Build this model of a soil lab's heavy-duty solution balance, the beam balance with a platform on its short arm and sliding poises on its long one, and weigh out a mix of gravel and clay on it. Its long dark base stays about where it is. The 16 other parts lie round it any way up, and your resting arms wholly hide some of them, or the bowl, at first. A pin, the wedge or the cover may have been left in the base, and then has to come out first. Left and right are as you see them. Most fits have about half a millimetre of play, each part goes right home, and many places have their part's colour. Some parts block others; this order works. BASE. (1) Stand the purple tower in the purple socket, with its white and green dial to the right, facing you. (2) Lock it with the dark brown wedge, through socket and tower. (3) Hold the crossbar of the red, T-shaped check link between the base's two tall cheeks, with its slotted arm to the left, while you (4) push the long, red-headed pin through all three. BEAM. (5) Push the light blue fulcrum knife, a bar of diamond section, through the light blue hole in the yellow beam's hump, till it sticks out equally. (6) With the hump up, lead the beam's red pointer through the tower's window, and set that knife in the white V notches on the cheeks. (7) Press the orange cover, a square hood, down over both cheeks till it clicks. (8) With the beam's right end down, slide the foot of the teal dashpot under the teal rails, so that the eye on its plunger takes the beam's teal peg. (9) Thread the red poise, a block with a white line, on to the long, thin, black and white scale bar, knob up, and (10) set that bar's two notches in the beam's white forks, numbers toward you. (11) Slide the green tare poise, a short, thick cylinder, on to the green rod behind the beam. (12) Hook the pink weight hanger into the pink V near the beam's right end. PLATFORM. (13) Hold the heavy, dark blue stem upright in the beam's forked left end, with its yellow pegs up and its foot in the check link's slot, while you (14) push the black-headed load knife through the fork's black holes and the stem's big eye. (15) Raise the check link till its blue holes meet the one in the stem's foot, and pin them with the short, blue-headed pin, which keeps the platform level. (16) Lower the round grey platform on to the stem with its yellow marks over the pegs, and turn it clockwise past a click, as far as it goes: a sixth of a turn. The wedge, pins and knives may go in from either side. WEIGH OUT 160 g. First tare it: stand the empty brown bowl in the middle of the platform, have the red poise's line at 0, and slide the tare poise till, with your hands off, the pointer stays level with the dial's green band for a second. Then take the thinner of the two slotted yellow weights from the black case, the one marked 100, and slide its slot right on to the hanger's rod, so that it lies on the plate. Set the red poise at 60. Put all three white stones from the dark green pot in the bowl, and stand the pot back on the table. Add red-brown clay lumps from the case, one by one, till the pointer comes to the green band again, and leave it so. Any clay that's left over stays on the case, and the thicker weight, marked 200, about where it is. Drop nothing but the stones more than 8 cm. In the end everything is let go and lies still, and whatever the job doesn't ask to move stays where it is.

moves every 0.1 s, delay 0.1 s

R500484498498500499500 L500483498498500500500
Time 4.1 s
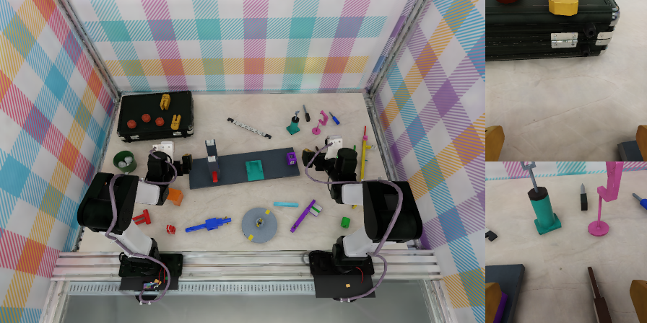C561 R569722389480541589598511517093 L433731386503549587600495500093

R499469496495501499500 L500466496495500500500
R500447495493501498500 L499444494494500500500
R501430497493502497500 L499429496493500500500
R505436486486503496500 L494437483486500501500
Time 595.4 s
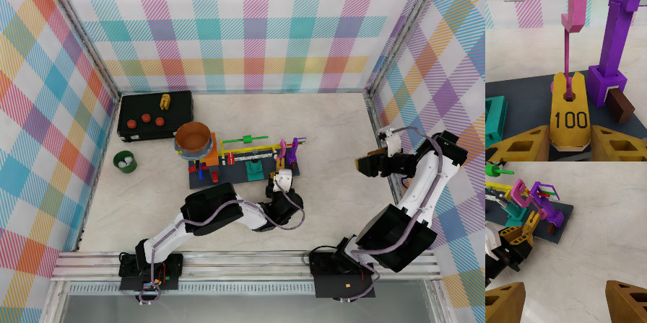C561 R588684355445564554582526552057 L533730368509519598600499491027

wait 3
L500498500
L500498500
L500498500
L501498500
L501498500
L501498500
L501498500
L501498500
L501498500
L501498502
L501498503
L501498506
L501498508500501500490
L501498508
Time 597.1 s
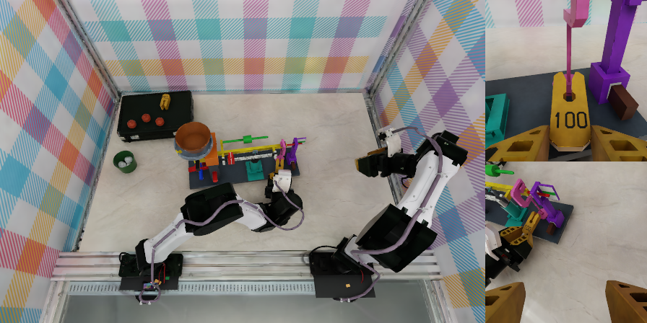C561 R588684355445564554582526552057 L533731368509519598600500491027

L501498506
L502497503
L503497502
L503497502
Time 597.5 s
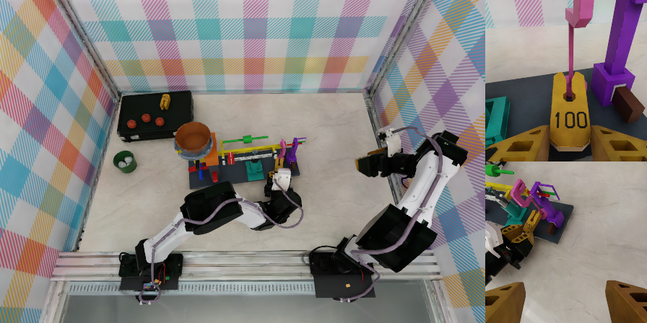C561 R588684355445564554582526552057 L532731369509520598600501491027

L503497502
L502497502
L502497502
L502497502
L502497502
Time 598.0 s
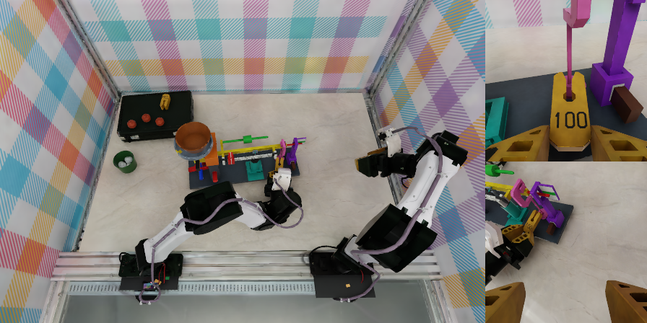C561 R588684355445564554582526552057 L532731369509520598600501490027

L501497501
L502498501
L501498501
L501499500
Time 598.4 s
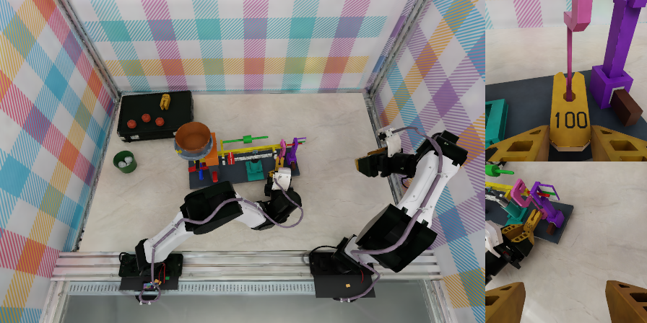C561 R588684355445564554582526552057 L533730369509519598600500490027

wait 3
L500501502
L500500504
L501500507
L501501509
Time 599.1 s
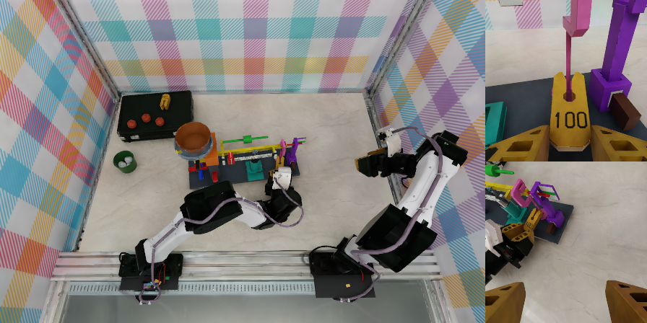C561 R588684355445564554582526552057 L533730370509519598600499491027

L501503509
L501505509
L501507508
L501508508
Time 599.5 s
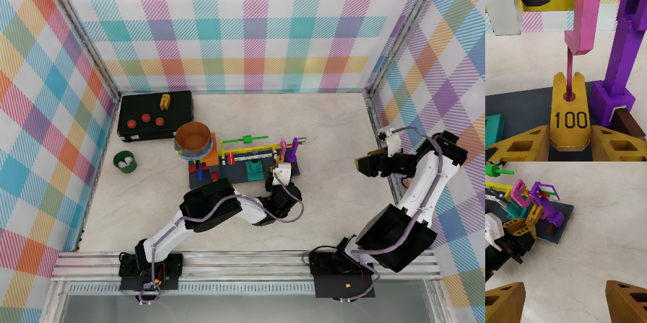C561 R588684355445564554582526552057 L533728373509518598600498491027

L501508508
L501508508
L501509507
L502510505
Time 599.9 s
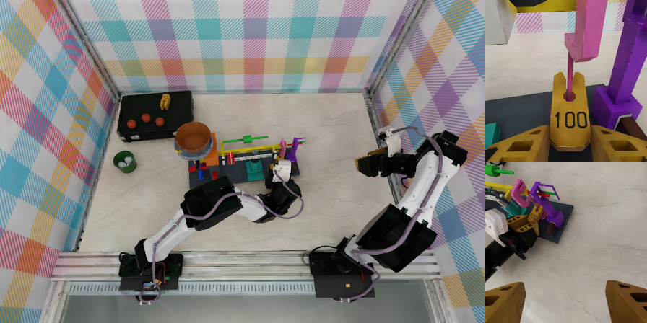C561 R588684355445564554582526552057 L533729376509519598600499491027

L501510503
L501509501
L501507500
L501506500
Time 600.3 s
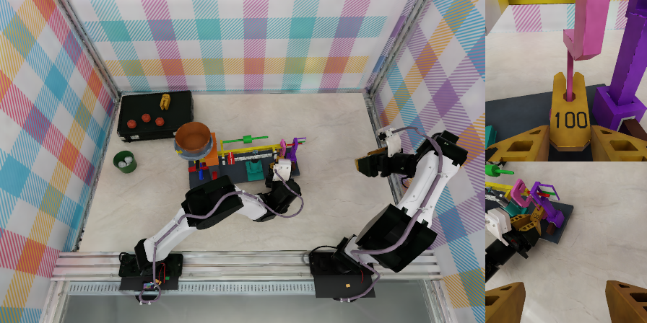C561 R588684355445564554582526552057 L534730377509519598600499491027

L500506500
L500507500
L500506500
L499504500
L500501500
hold
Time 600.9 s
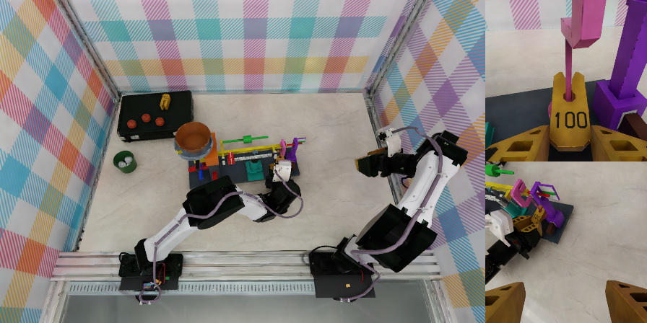C561 R588684355445564554582526552057 L534731377509519598600500490027

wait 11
L500501500
L500503500
L500505500
L500507500
L500507500
L500505500
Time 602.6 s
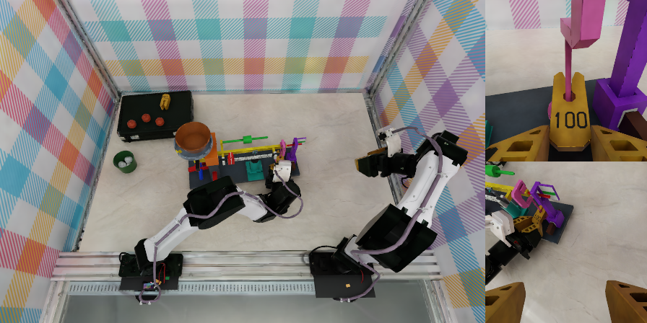C561 R588684355445564554582526552057 L534732377509519598600500490027

L500502500
hold
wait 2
L500501500501500500514
L499501500501500501511
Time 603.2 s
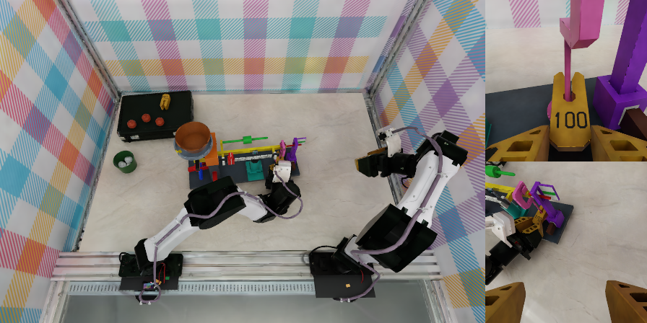C561 R588684355445564554582526552057 L534733377510519598600500490028

L499501500500500501510
hold
hold
hold
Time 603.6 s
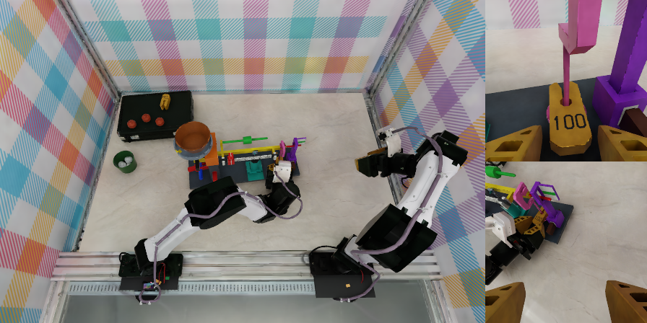C561 R588684355445564554582526552057 L534733377510519598600500490038

L499500495
L500500490
L499500482
L497499477
L496499478
L496497477
L495492480
L494492481
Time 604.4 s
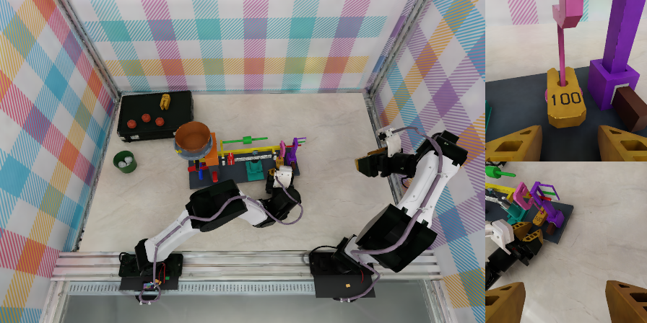C561 R588684355446564554582526552057 L534735372510519598599501489038

L494491482
L494490482
L494489482
L494488483
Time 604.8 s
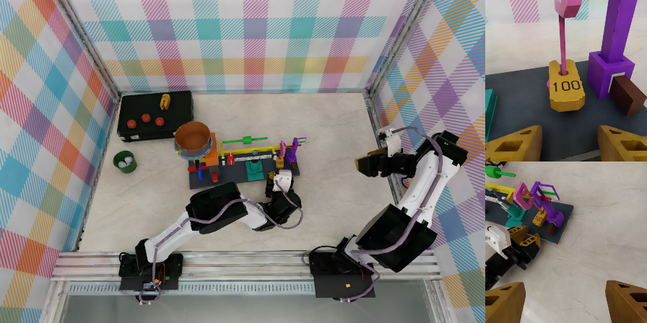C561 R588684355446564554582526552057 L534735370510519598599501489038

L495488485
L495487489
L495486491
L495486492
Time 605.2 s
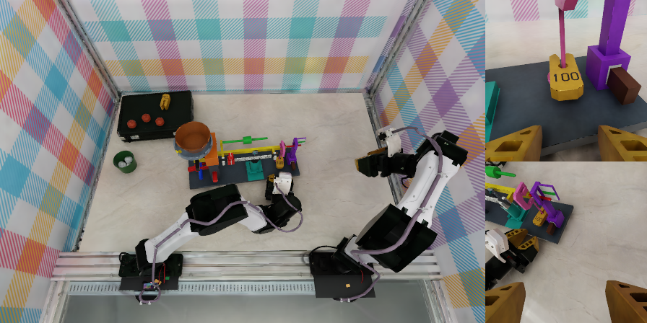C561 R588684355446564554582526552057 L534736368510519598599501489038

L495486492
L495486492
L497487493
L499491496
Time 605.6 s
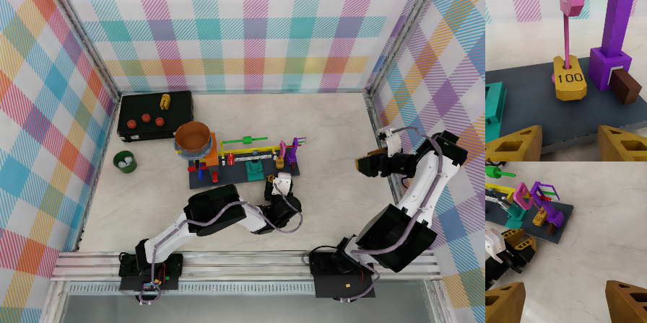C561 R588684355446564554582526552057 L533734366510519598599501490038

L499498498
L498503500
L498503500
L500502500
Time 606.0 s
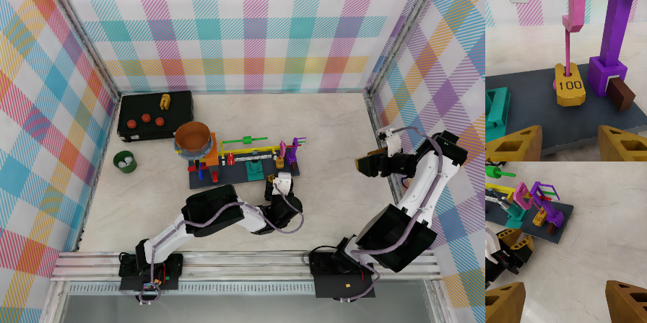C561 R588684355446564554582526552057 L533732365509519598600500491038

hold
hold
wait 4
L497499499500500500540
L494498498500500501540
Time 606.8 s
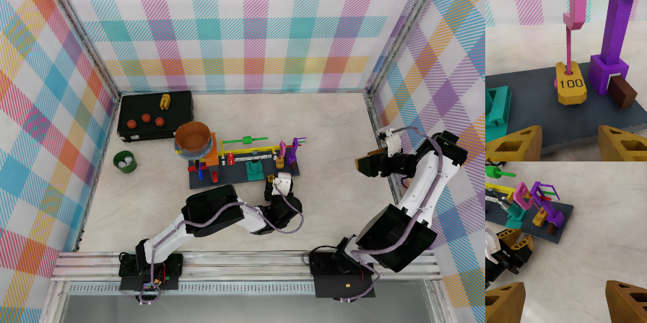C561 R588684355446564554582526552057 L532732365509519598600501491048

L491497496499500501532
L489493496499499501513
L490489496499499500507
L490488495
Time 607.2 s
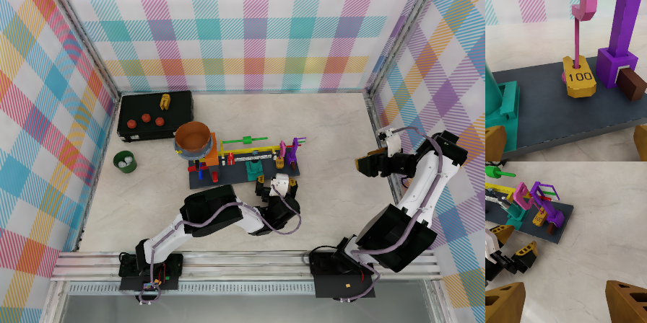C561 R588684355446564554582526552057 L530733365508520598600503491090

L488491494499499500500
L486493493499499501500
L485493493499498502500
L484491493498498502500
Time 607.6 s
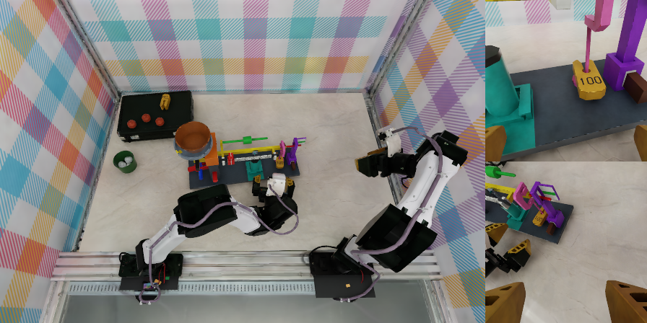C561 R588684355446564554582526552057 L526730363507522597600504492090

L482490492498498502500
L480490491498498502500
L476490490498497503500
L474491489497497504500
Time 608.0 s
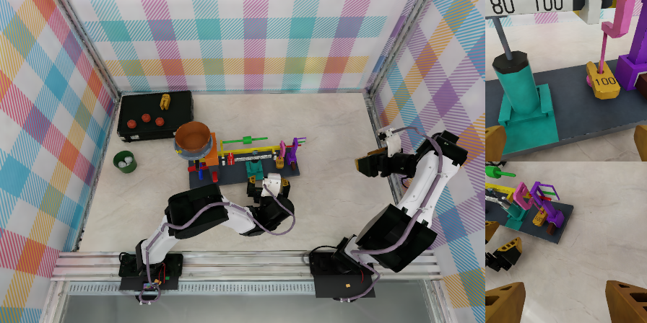C561 R588684355446564554582526552057 L521727361506524597600505493090

L468489486497496505500
L463487485496496505500
R494501501500501500478 L458487484496496506500
R488501501500501499478 L455488484496496506500
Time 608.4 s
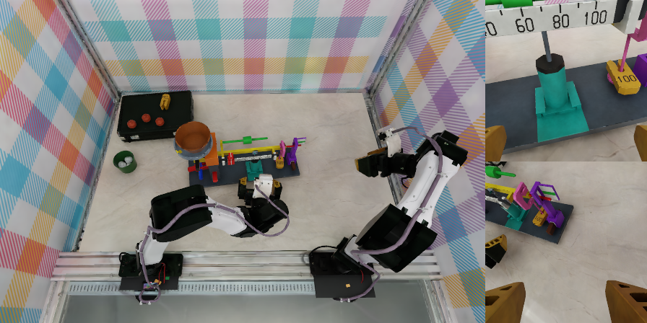C561 R588684355446564554582526552052 L512723357503527596600508495090

R486502501500502498489 L460492486496496507500
R483501503500502497500 L458494488497495506500
R482503504500504497500 L456496490497495506500
R480504506499505497500 L449496490497495507500
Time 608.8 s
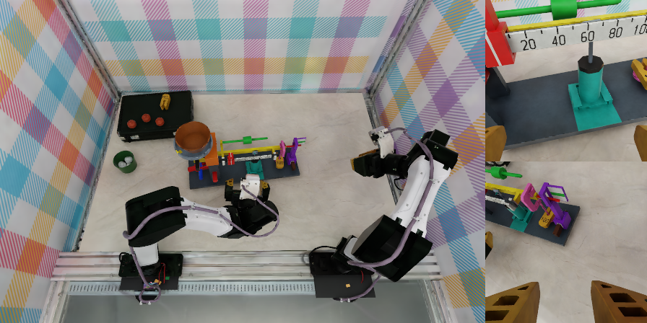C561 R582684355446565553582526552036 L501718353499531595599510498090

R488503506499505497500 L462496494498496505500
R485502508499507496500 L462497497499496504500
R480504510499508495500 L459499498499496504500
R471505509499508495500 L449499498498495504500
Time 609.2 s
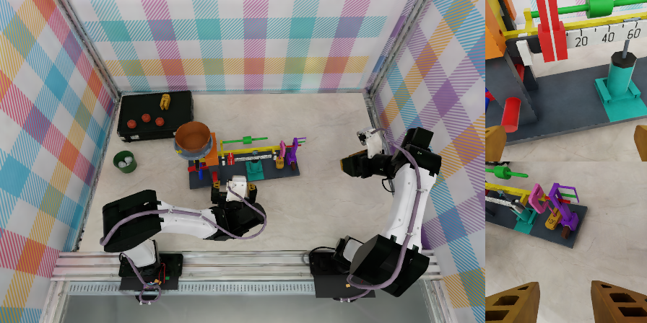C561 R573685354447567553583526550036 L490716350497533595599512499090

R483501510501509495500 L461498501499496503500
R484501514501511495500 L463497501498496502500
R479502516501512495500 L462501500497497504500
R469502516501512495500 L454501499497497504500
